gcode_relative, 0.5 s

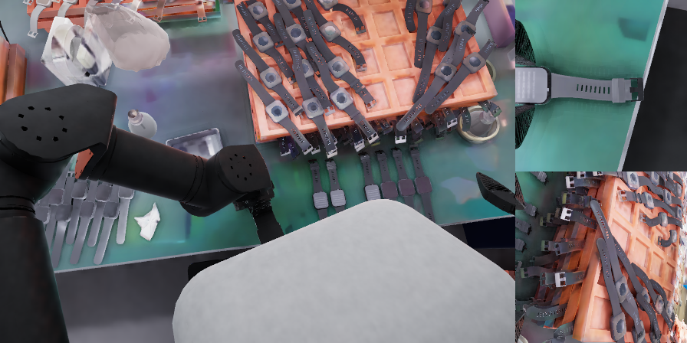R 273 -444 244, 76 30 -57, 36 -93 0, 92. L 294 21 24, 1 0 -100, -23 97 0, 38. Camera 150 30 886, 25 -3 -97, -14 -99 0

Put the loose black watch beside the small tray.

T2 G91 G1 X-0.1 Y-0.4 Z-5.2 A0.0 B-0.1 C0.0 S20.4
